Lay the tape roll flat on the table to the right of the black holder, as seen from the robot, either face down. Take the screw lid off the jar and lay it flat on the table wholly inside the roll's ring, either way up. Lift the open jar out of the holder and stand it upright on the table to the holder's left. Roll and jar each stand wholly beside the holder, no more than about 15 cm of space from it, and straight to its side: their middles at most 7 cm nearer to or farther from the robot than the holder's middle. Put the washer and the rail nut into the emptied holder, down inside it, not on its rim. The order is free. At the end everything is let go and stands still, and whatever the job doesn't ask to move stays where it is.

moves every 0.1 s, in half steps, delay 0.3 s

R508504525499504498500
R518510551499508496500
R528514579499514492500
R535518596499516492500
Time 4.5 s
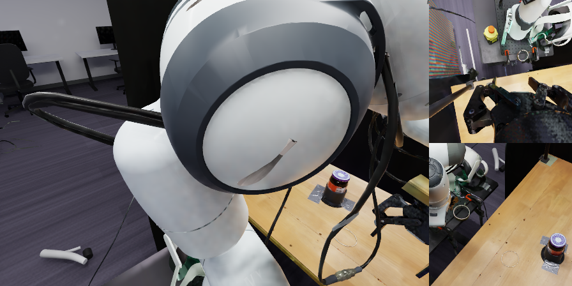C532 R593612316467594494453489587088e505511298

R539518601497518490500
R533512576498516494500
R536510574498516494500
R538510578499518492500
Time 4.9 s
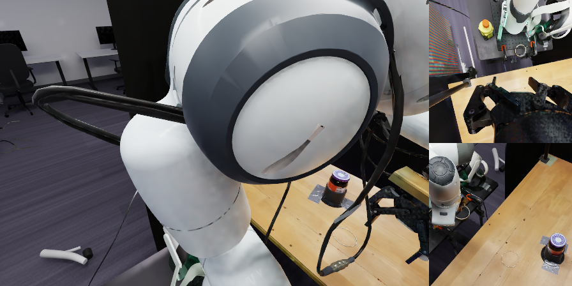C532 R596614326469595496457490590088e507511299

R542510592499520492500
R534508573500516494500
R535510577500516494500
R538512580499516492500
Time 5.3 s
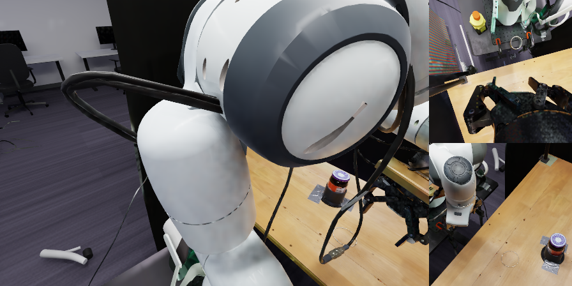C532 R599617336473596497462493592088e511511302

R540512592499518492500
R533510576500514494500
R534510579500516494500
R537512583500518494500
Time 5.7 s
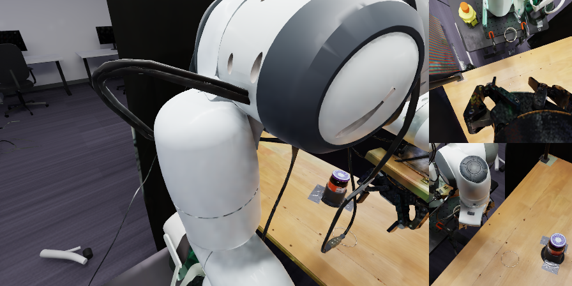C532 R603619347476597498468494595088e515511306

R541512594499520492500
R533510576500516494500
R534512579500516494500
R536512585500516494500
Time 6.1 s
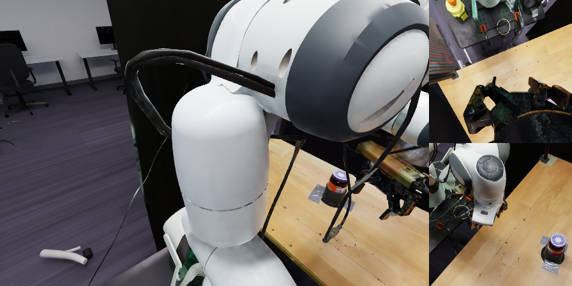C532 R607621357479598499474496597088e520511310

R541512596500518494500
R533510578501514496500
R535512581500516494500
R538512585500518494500
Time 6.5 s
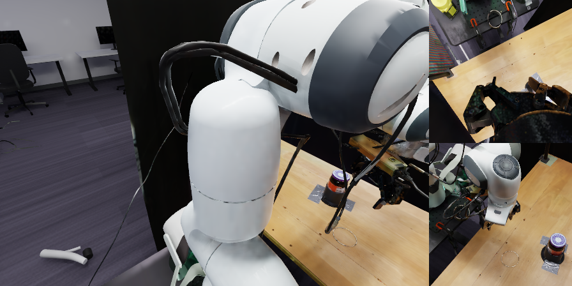C532 R611623368483599499480497598088e525513314

R539512597499520492500
R531510578500516494500
R535512581500516494500
R537514583500516494500
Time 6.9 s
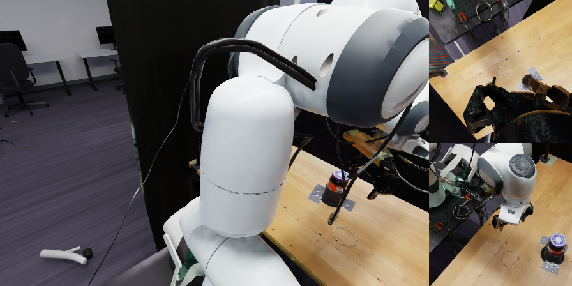C532 R615624379486599500487499599088e530514319

R543514593499518492500
R535510575500514494500
R536512579498514492500
R541514581498516492500
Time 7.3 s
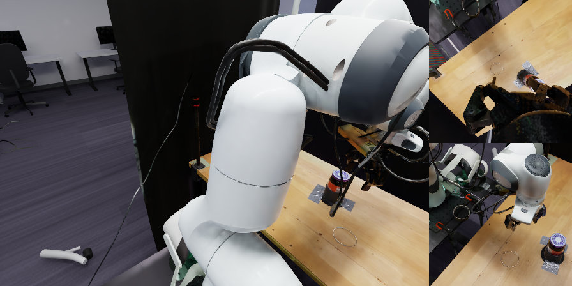C532 R618626390489599500493499600088e534517325

R544514593497518490500
R538512574497514490500
R541518575497514490500
R542520577496516489500
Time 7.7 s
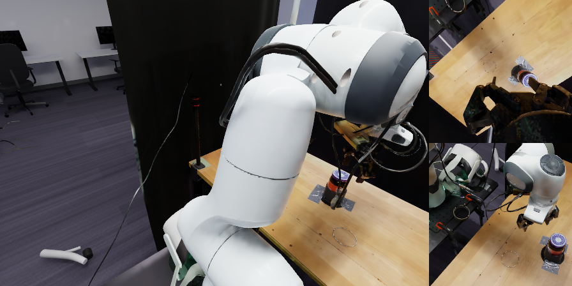C532 R622628402492600502501499600088e539521331

R545522580496518489500
R537518564496514489500
R533522557497512490500
R532524547498510492500
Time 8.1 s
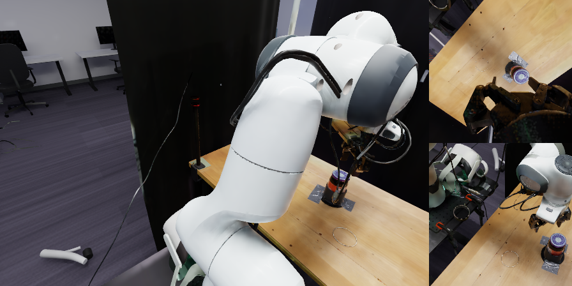C532 R625631411495600501507499600088e543524336

R530522541498508492500
R527518531498506494500
R522518524498504494500
R519518519498504494500
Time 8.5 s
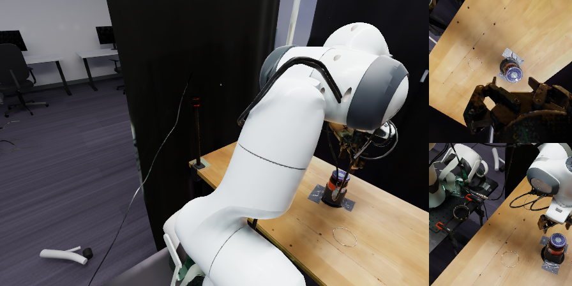C532 R628635419498600501512499599088e546529341

R517516513
R514516512
R514516512
R514516512
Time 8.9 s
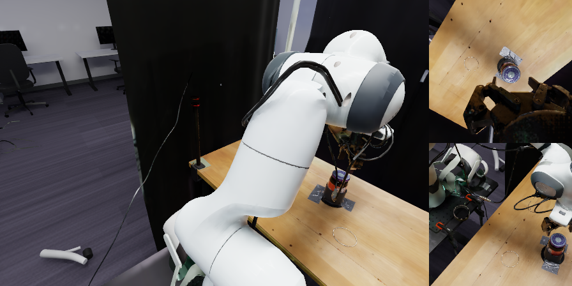C532 R629638422498600501514499599088e548531344

R514512510
R513506508
R513502506
R511498507
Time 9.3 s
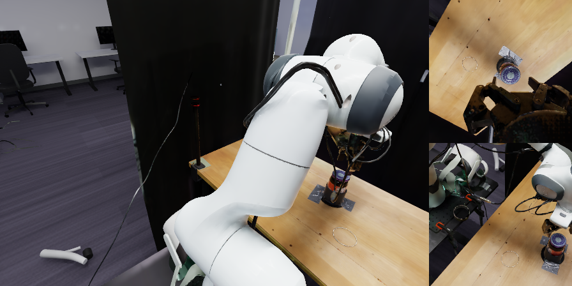C532 R630641423498600501514499599088e549533345

R511496507
R508498506
R508500504
R504502501
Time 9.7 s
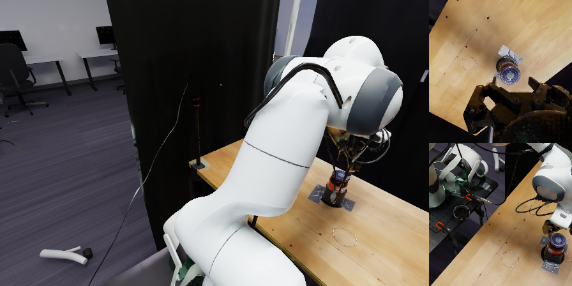C532 R631641424499600501514499599088e550533346

R504502499
hold
hold
hold
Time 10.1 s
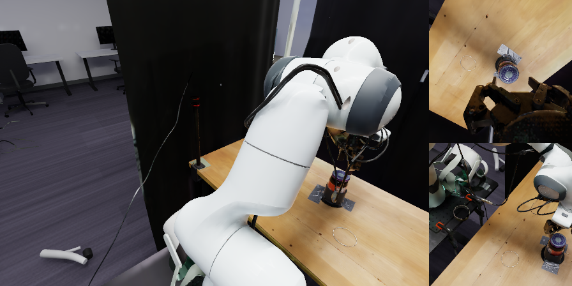C532 R631641424500600500515500599088e550534346

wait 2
R497514497
R497526497
R496528495
R496532495
R496530493
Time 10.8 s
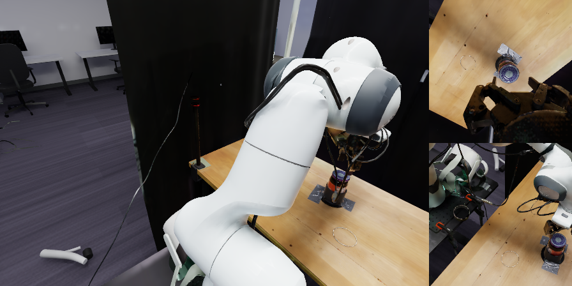C532 R632642424501600500515500599088e550534346

R494526494
R494522494
R494520494
R494520494
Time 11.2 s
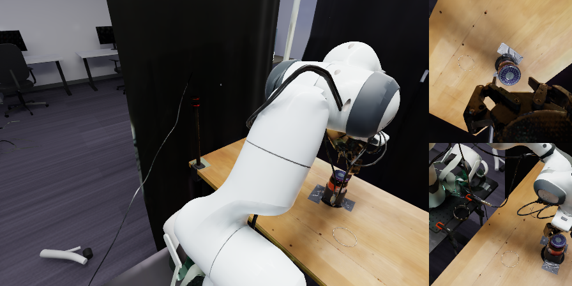C532 R632647424501600500515500599088e551536347

R494520494
R492518494
R492512494
R492506494
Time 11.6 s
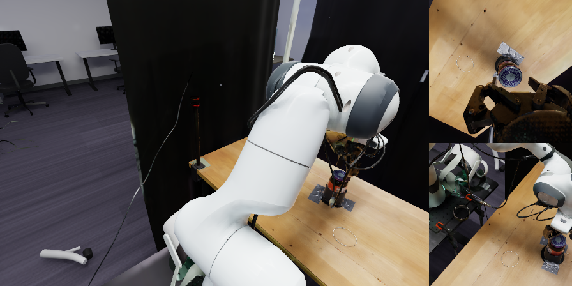C532 R632649424501600500515500599088e551537348

R494502494
R494502494
R494500494
R494500494
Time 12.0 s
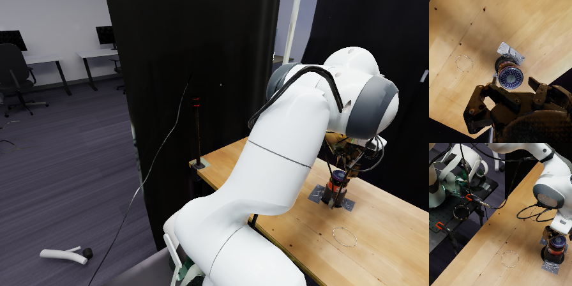C532 R632651424501600500515500599088e552537348

R494496496
R495494497
R495494497
R497494499
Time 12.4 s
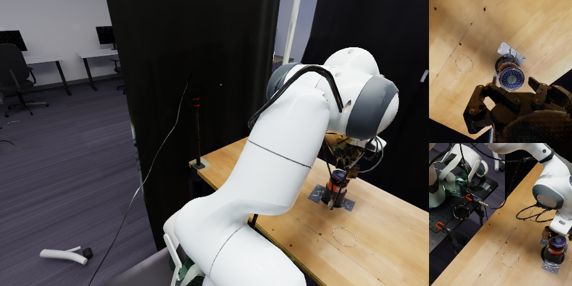C532 R632651424501600500515500599088e552537348

R497496499
hold
hold
hold
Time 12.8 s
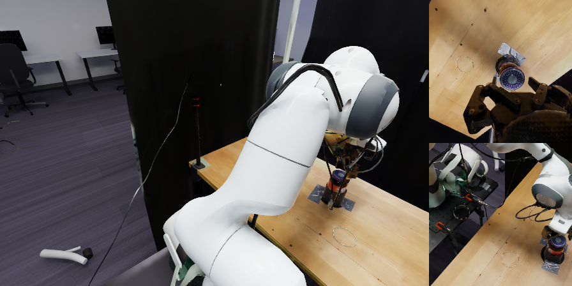C532 R631651423501600500515500599088e551536348

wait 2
R501502502501498502460
R501502502501498502460
R501502502501498502460
R501502502501500502460
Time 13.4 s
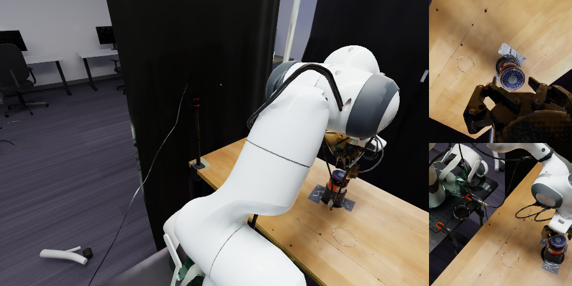C532 R631651423501600500515500599087e551536348

R501502502501500502460
R501502502501500502460
R501502502501500502460
hold
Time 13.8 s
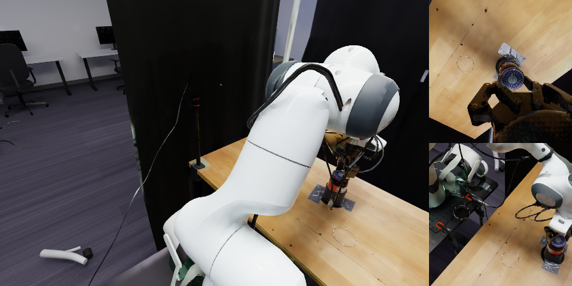C532 R631650423501600500514500599066e551536348

hold
hold
hold
R501506502
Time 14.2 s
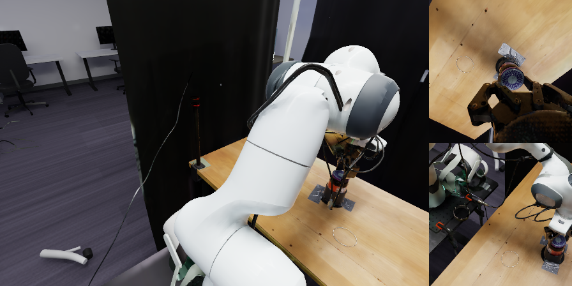C532 R631650423500600500514500599066e551536348

R501512502
R501512502498490501490
R501512502498480501490
R501512502498458501490
R501512502498440501490
R500512500498408501490
R500512500497382499490
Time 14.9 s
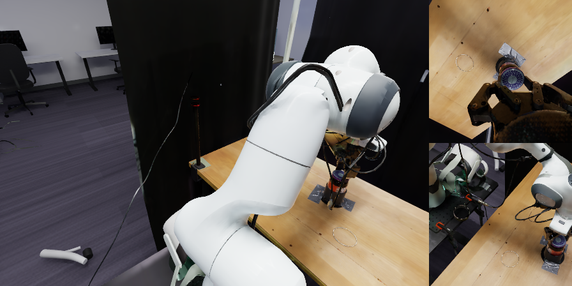C532 R631650423500600501508499600066e551536347

R500512500497360499490
R500512500497350497490
R502512499497346497490
R502512499497344497490
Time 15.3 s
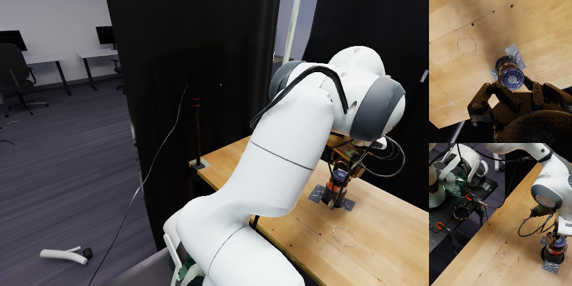C532 R631650423499600501463499593066e553536346

R502512499497344497490
R502512499497342497490
R502512499497348497490
R502512499497354497490
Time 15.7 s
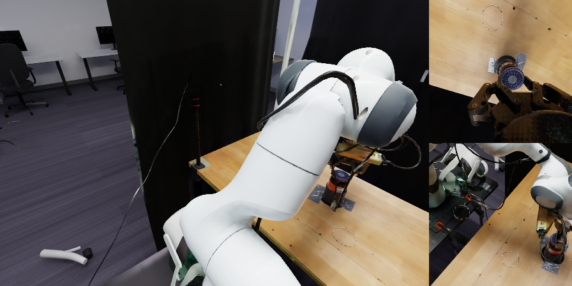C532 R631650423499600502409499540066e556536343

R502512499497376497490
R502512499497394497490
R501504497495436497490
R501496497495470497490
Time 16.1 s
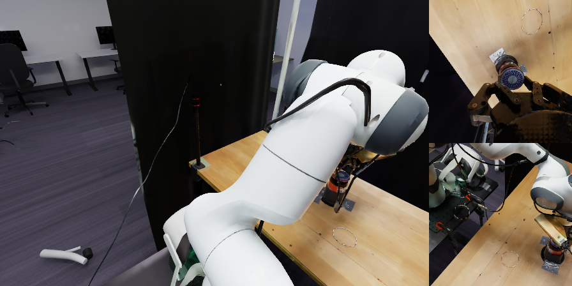C532 R631650423499600502406500466066e558537341

R501488497495490497490
R503480497497496497490
R504470499
R503462497
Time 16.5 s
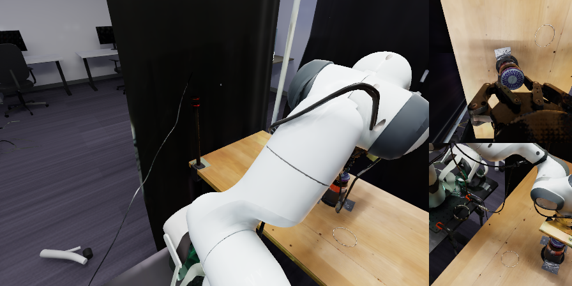C532 R631650423498600502421500439066e559537339

R501466497
R501472497
R501480496
R501484496
